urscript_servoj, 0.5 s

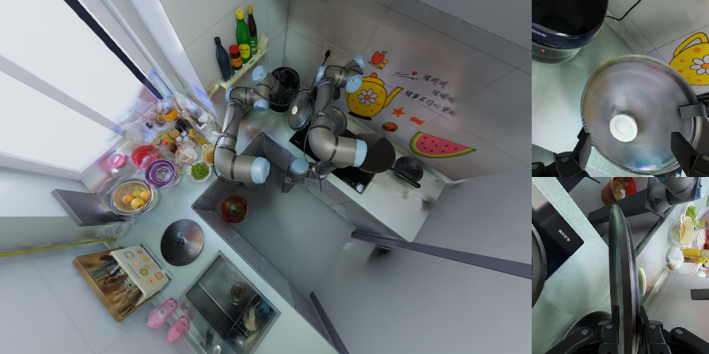R joints -100 -86 -93 -102 126 156, 410 -255 380, -8 62 -78, -15 77 62, 22. L joints -95 -71 -110 -70 56 -10, 397 -110 394, 24 -59 -77, -9 -80 59, 88. Camera -342 -3 1220, 25 3 -97, 4 -100 -2
servoj([-1.7411, -1.4973, -1.6302, -1.7880, 2.2050, 2.7292]) # right
rq_move(190) # right
servoj([-1.6506, -1.2456, -1.9202, -1.2262, 0.9722, -0.1697]) # left
rq_move(0) # left

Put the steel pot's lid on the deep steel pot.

servoj([-1.8883, -1.6187, -1.5798, -1.9453, 2.3438, 2.5354]) # right
rq_move(255) # right
servoj([-1.6897, -1.2428, -1.9556, -1.1418, 0.9607, -0.4196]) # left
